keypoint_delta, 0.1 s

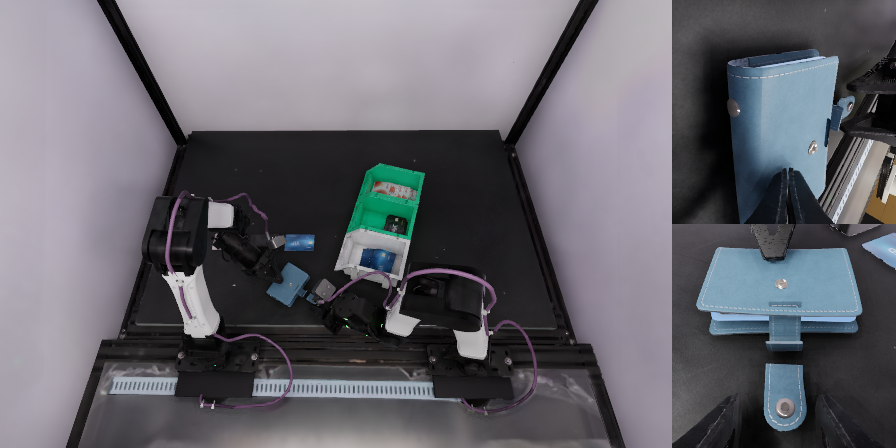R -64 947 326, -73 51 46, 53 0 85, 36. L -172 934 387, 68 63 -37, 55 -78 -31, 0. Camera 965, -1 86 51, 100 2 0

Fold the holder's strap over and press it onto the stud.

R503501501502500505496500497 L501504497493505496492505497
